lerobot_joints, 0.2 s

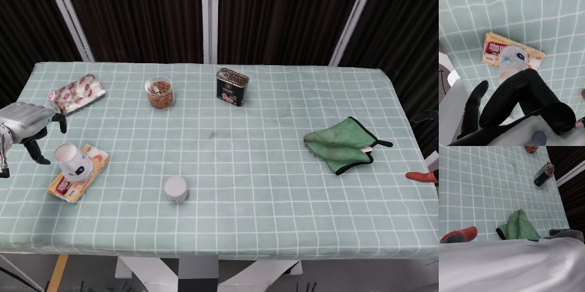R joints 5 -59 3 -97 -86 82 11, 345 -396 237, 42 64 -65, 88 -11 46, 97, tips -19 76 137, -25 158 143, -26 81 86, -46 82 82, -62 81 71. L joints -38 -57 -1 -107 47 50 30, 387 356 139, -3 -25 -97, 99 -11 0, 77, tips 10 83 133, 23 147 147, 27 81 88, 40 86 67, 56 85 55. Camera 20 -17 707, 56 0 -83, 3 -100 2
{"right_j1.pos": 5.0, "right_j2.pos": -59.0, "right_j3.pos": 3.2, "right_j4.pos": -96.8, "right_j5.pos": -86.0, "right_j6.pos": 81.8, "right_j7.pos": 10.5, "right_grip.pos": 100, "right_thumb_x.pos": -19.0, "right_thumb_y.pos": 76.1, "right_thumb_z.pos": 136.6, "right_index_x.pos": -24.9, "right_index_y.pos": 158.0, "right_index_z.pos": 142.9, "right_middle_x.pos": -25.6, "right_middle_y.pos": 81.3, "right_middle_z.pos": 86.2, "right_ring_x.pos": -45.7, "right_ring_y.pos": 82.1, "right_ring_z.pos": 82.0, "right_little_x.pos": -61.6, "right_little_y.pos": 81.2, "right_little_z.pos": 70.8, "left_j1.pos": -38.1, "left_j2.pos": -57.2, "left_j3.pos": -0.6, "left_j4.pos": -107.0, "left_j5.pos": 46.6, "left_j6.pos": 49.9, "left_j7.pos": 30.4, "left_grip.pos": 80, "left_thumb_x.pos": 9.8, "left_thumb_y.pos": 83.2, "left_thumb_z.pos": 132.9, "left_index_x.pos": 22.7, "left_index_y.pos": 146.9, "left_index_z.pos": 146.7, "left_middle_x.pos": 26.9, "left_middle_y.pos": 81.1, "left_middle_z.pos": 87.8, "left_ring_x.pos": 39.6, "left_ring_y.pos": 85.5, "left_ring_z.pos": 67.1, "left_little_x.pos": 55.5, "left_little_y.pos": 85.2, "left_little_z.pos": 54.5}

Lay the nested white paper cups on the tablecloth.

{"right_j1.pos": 5.0, "right_j2.pos": -59.0, "right_j3.pos": 3.2, "right_j4.pos": -96.8, "right_j5.pos": -86.0, "right_j6.pos": 81.8, "right_j7.pos": 10.5, "right_grip.pos": 100, "right_thumb_x.pos": -19.1, "right_thumb_y.pos": 76.1, "right_thumb_z.pos": 136.6, "right_index_x.pos": -24.9, "right_index_y.pos": 158.0, "right_index_z.pos": 143.0, "right_middle_x.pos": -25.6, "right_middle_y.pos": 81.3, "right_middle_z.pos": 86.2, "right_ring_x.pos": -45.7, "right_ring_y.pos": 82.1, "right_ring_z.pos": 82.0, "right_little_x.pos": -61.6, "right_little_y.pos": 81.2, "right_little_z.pos": 70.8, "left_j1.pos": -37.9, "left_j2.pos": -59.4, "left_j3.pos": -0.3, "left_j4.pos": -104.8, "left_j5.pos": 48.1, "left_j6.pos": 49.6, "left_j7.pos": 30.5, "left_grip.pos": 79, "left_thumb_x.pos": 9.8, "left_thumb_y.pos": 83.4, "left_thumb_z.pos": 132.8, "left_index_x.pos": 22.7, "left_index_y.pos": 146.5, "left_index_z.pos": 146.7, "left_middle_x.pos": 26.9, "left_middle_y.pos": 81.1, "left_middle_z.pos": 87.8, "left_ring_x.pos": 39.6, "left_ring_y.pos": 85.5, "left_ring_z.pos": 67.1, "left_little_x.pos": 55.5, "left_little_y.pos": 85.2, "left_little_z.pos": 54.5}
